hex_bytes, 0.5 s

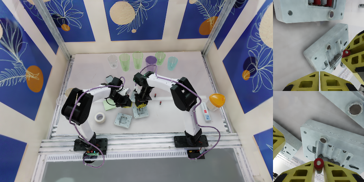R 8 911 426, -29 87 -39, 88 41 26, 9. L -51 913 432, 65 75 -13, 74 -66 -13, 0. Camera 971, -1 86 52, 100 1 0

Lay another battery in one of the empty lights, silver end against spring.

8077FA8007FD8147FAFFF800800800800800800FFF
